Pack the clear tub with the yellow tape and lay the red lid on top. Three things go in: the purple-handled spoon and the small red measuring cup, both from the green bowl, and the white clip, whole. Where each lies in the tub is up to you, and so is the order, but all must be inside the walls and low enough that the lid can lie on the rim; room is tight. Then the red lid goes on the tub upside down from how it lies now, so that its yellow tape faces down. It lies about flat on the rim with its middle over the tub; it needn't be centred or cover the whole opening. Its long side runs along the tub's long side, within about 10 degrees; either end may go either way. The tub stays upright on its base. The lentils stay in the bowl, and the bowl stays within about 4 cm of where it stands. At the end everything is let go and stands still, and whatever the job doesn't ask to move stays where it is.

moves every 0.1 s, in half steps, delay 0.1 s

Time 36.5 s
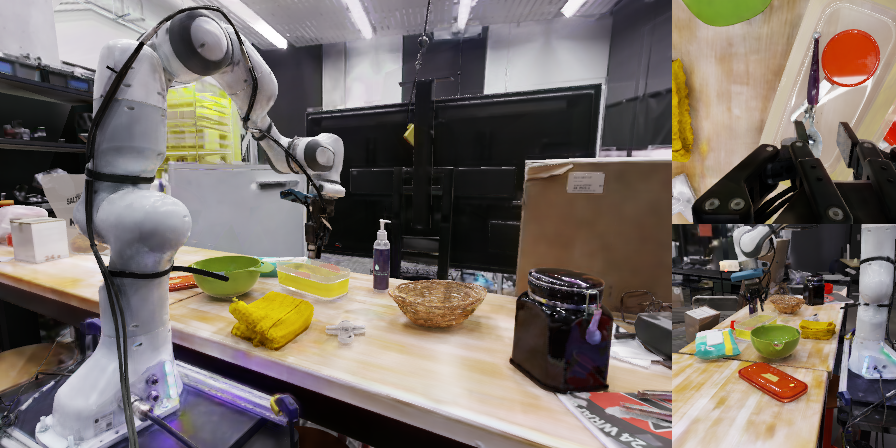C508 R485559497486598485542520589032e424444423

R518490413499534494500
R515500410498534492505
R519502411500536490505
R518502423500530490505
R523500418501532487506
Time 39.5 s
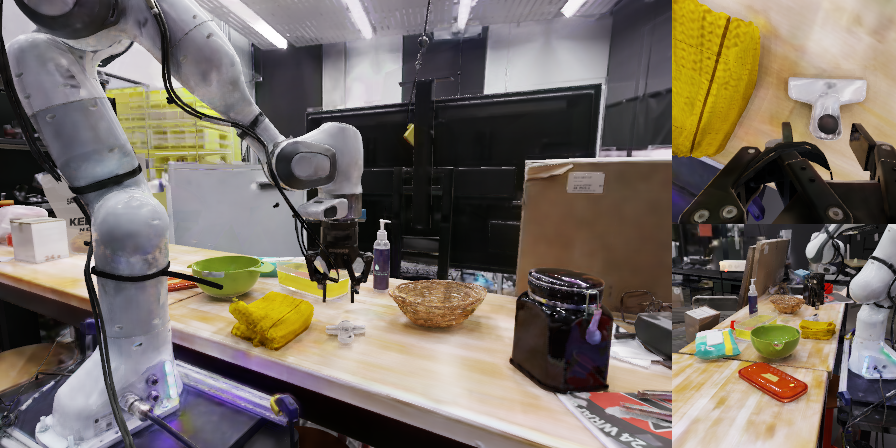C508 R501568424499600502600501499052e404441392

R522520474493504498500
R522518474493504498500
R521514478493502498500
R520510481493500498500
R518506483495500497500
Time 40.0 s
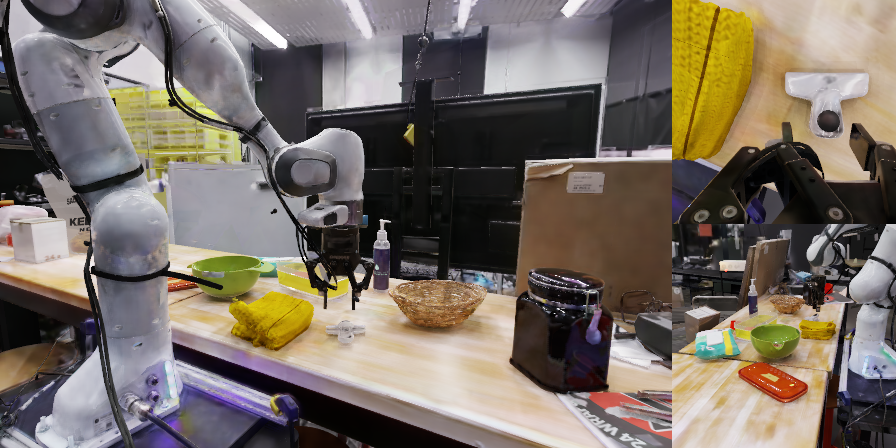C508 R501571423499600502600501497052e406441393

R519504485495500497500
R519502485495500497500
R517502486495500497500
R515502486
R512502491
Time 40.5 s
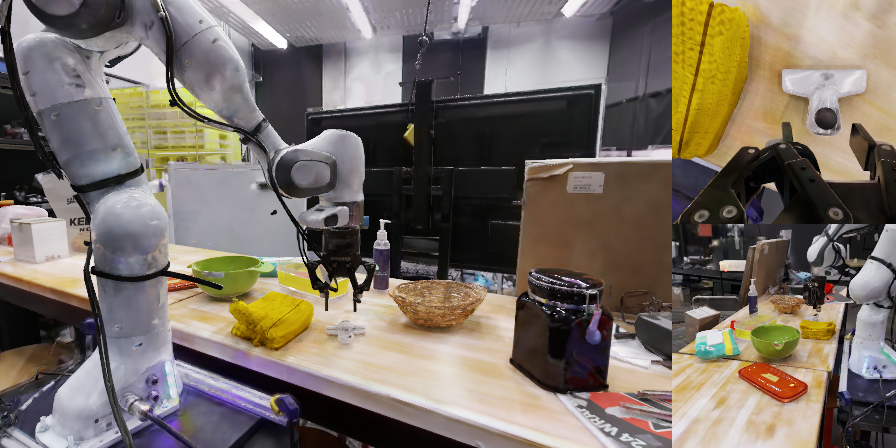C508 R502571422500600501600500496052e407441393

R509500496
R508498498
R506498501
hold
hold
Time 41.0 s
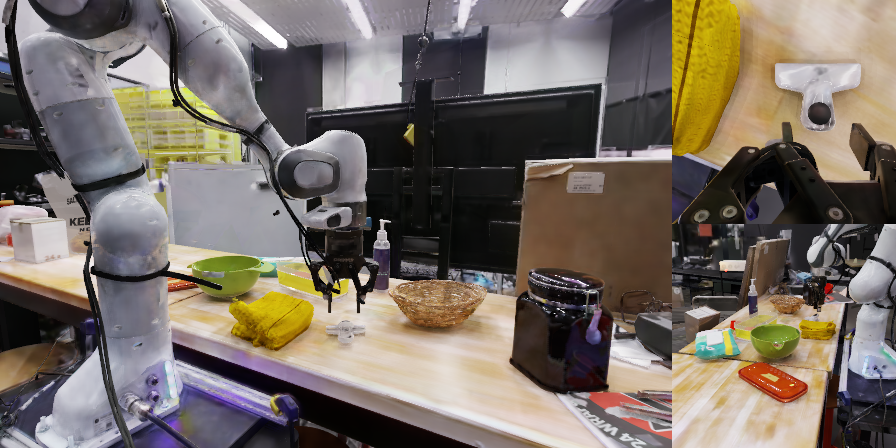C508 R504571421500600500600500496052e408441394

hold
R496500501
R496498501
R496498501
R496498501
R496498501
R496498501
R499520502
R501536504500502500500
R503544505
R503550505
R503548505
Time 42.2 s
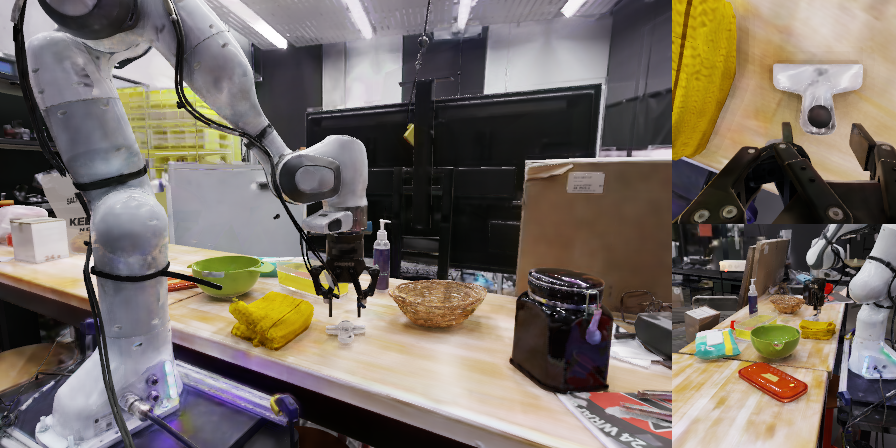C508 R504576421500600499600500496052e411440396

R501544506
R500538508
R500532508
R500522508
R500522508
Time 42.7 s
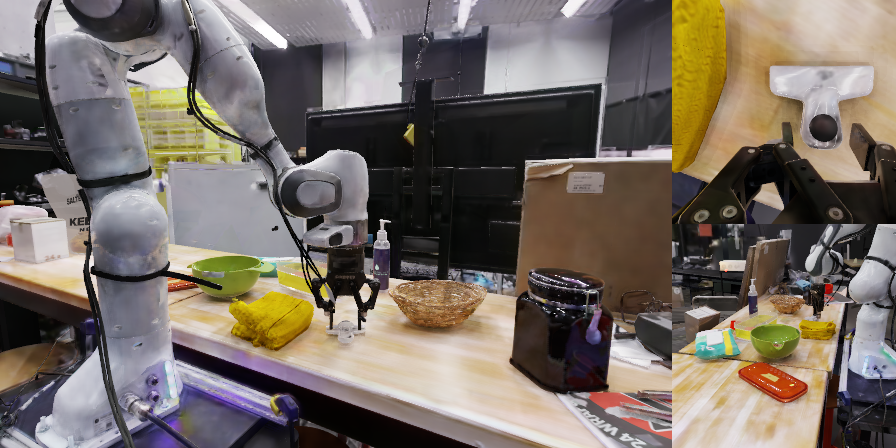C508 R504581421500600498600500496052e416440399

R500522508
R500520508
R498520509
R498516507
R498512507504500499460
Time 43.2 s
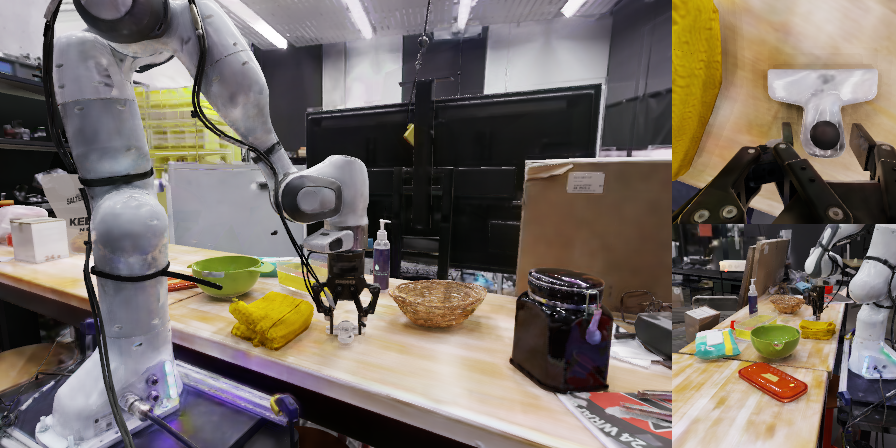C508 R504583421500600498600500495052e418441400

R499510506504500499460
R499508506504500499460
R499508506504500499462
R499508506504500499466
R498508507504500499466
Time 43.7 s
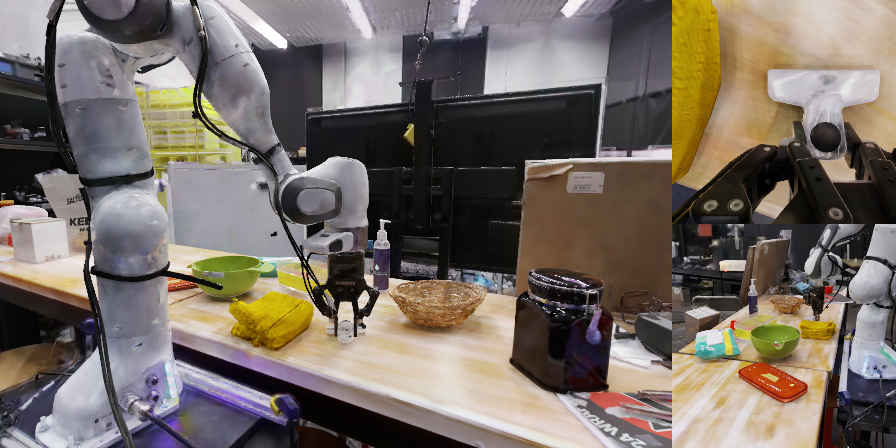C508 R504583421500600498600500495034e419441400

R497508503504500501466
R496506501
R496506499
R496506499
R496506499
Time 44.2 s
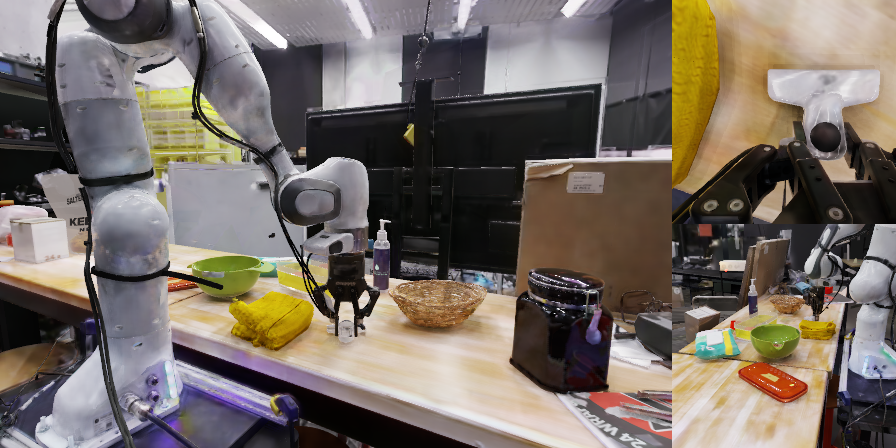C508 R505583422500600500600500495034e419441400

R496506499
R496506499
R496506499
R496506499
R496506499
R496506499
R496506499
R496506499
R496506499
R496506499
R496506499
R496506499
R496506499
R493470506498486500490
R493436512498474500490
R491398521498460500490
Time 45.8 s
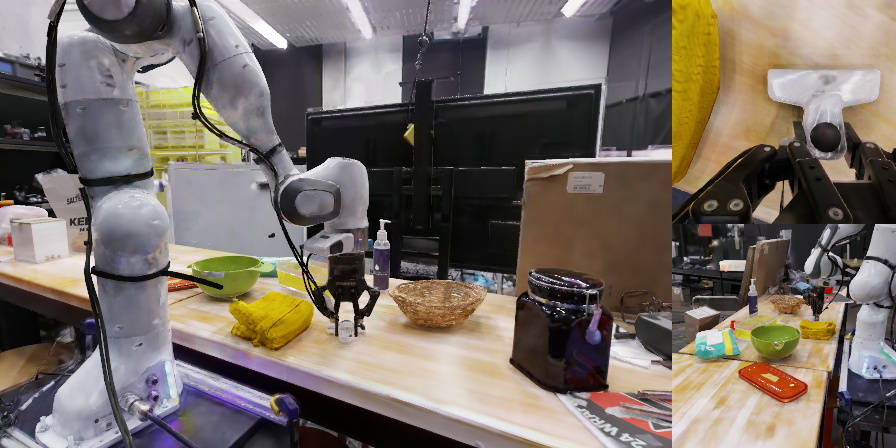C508 R504583422500600500600500500034e417441399

R494364524498450500490
R497358530500446498490
R495368530500444498490
R492394533499444496490
R490414535497444497490
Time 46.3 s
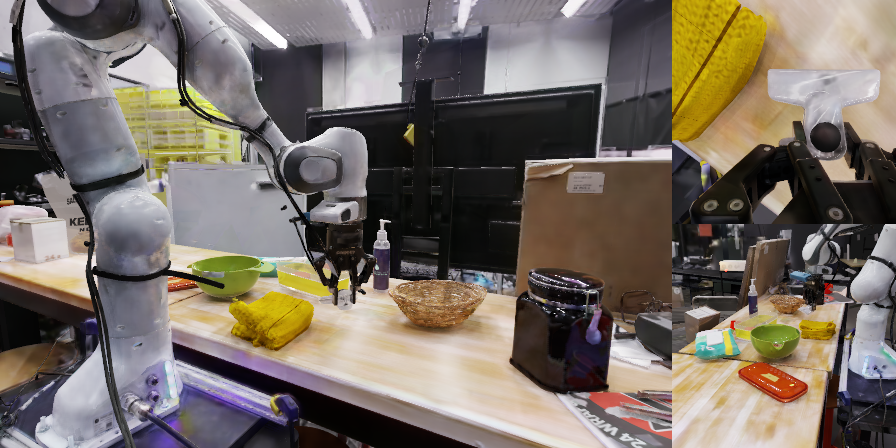C508 R503566430499600502595500533034e408441393

R491432537495444497490
R493442539493444498490
R494452541493444498490
R496458542493444498490
R496462542493444498490
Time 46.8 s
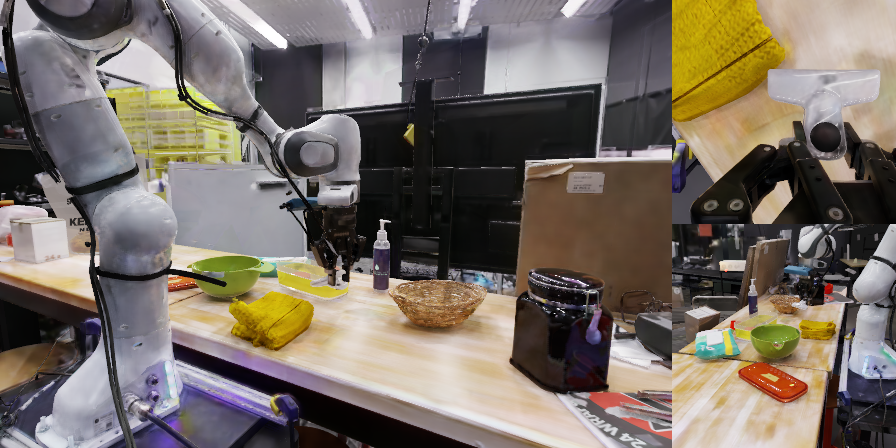C508 R500561441500600502577499564034e406441390

R498466542493444498490
R498468544494444499490
R501472545494444499490
R501474547494446499490
R502476549494446499490
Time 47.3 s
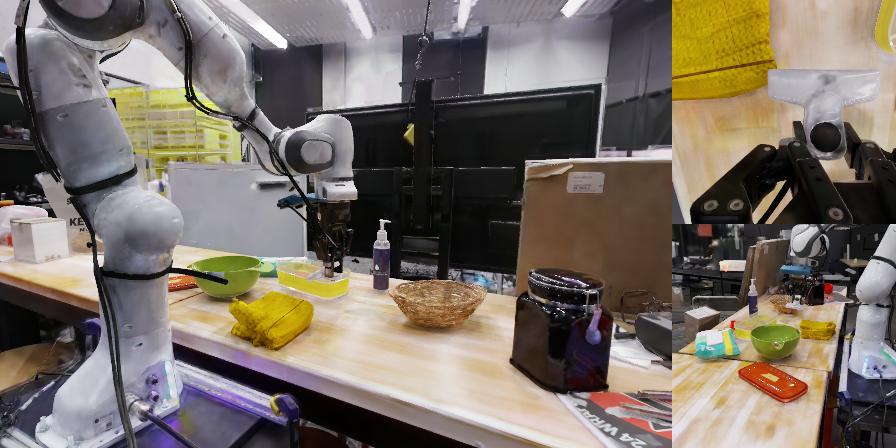C508 R497560453500600502545498589034e408441391

R502476551494446499490
R503474553496446499490
R505474554496446499490
R506474556496446499490
R506476556496446499490
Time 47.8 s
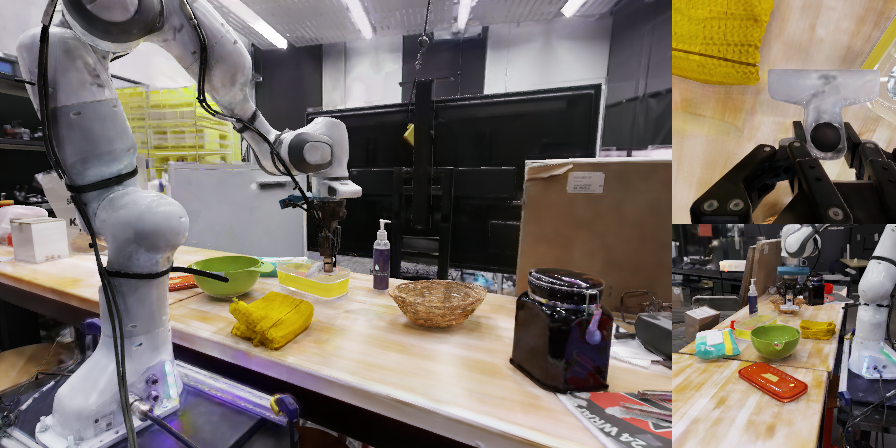C508 R495560462500600501514499599034e412441395

R504476559496446501490
R504476559498446500490
R504476559498446500490
R506476558498446499490
R507476560498446499490
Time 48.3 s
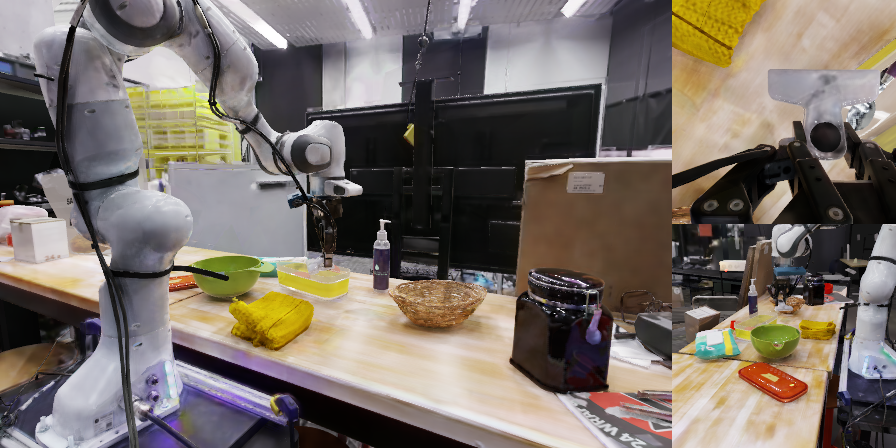C508 R493560475500600501475499597034e416440400

R507476560498446499490
R507476562498446499490
R507480562496444499490
R505484563496444499490
R505502563496446499490
